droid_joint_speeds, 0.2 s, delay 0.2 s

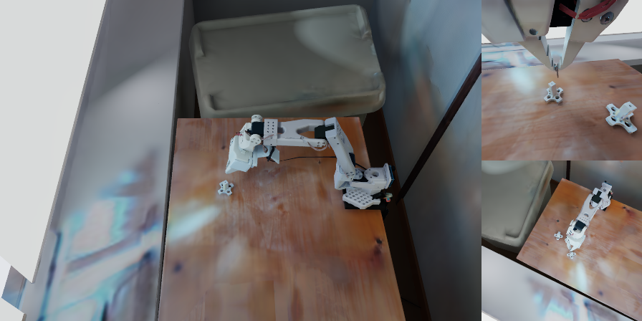R joints 3 27 -26 65 -87, 304 -24 75, 39 -3 -92, -5 -100 1, 3. Camera 267 555 915, 1 -58 -82, -100 -2 0

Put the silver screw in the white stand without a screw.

[0.00, 0.01, -0.02, 0.01, 0.00, 1.00]
